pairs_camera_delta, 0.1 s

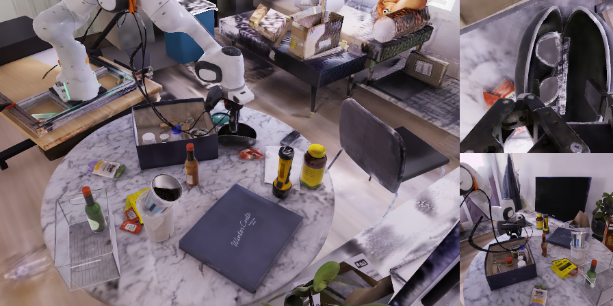R 22 -93 1502, 5 77 64, 14 -64 76, 54. Camera 972, 0 -76 -65

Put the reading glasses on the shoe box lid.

position x=+20 y=-13 z=+0 rotation rx=+0.0 ry=-2.5 rz=-2.2 grip=+16
